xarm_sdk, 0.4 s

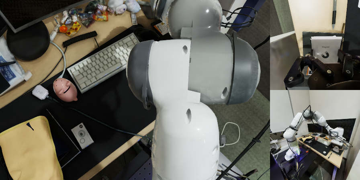R 377 -541 55, 2 1 -100, 21 98 1, 76. Camera 125 12 936, 25 -25 -93, -71 -71 0
arm.set_servo_cartesian([377.4, -541.4, 55.0, 179.2, 1.0, 168.1])
arm.set_gripper_position(735)

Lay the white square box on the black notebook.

arm.set_servo_cartesian([376.0, -546.3, 30.8, 179.9, 0.2, 166.5])
arm.set_gripper_position(350)
